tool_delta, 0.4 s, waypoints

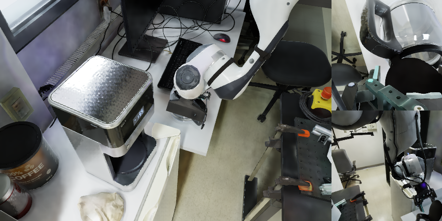R 108 727 690, 13 81 57, -94 -8 32, 87. Camera 787, 0 77 64, 100 0 0

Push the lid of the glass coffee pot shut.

R503501503500500500499
